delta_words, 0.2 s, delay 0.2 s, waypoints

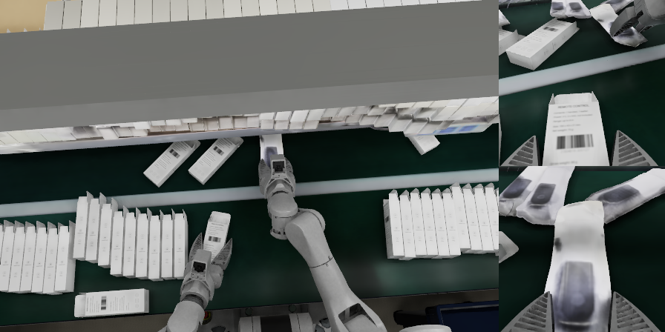R 56 1304 493, -3 71 70, 100 0 5, 60. L -121 1290 244, 15 64 75, 98 -1 -19, 79. Camera 1313, -1 94 35, 100 2 0

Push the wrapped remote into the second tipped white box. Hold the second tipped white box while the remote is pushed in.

R left 2 near 1 tipaway 0 close 20 L right 1 tipleft 1 close 9
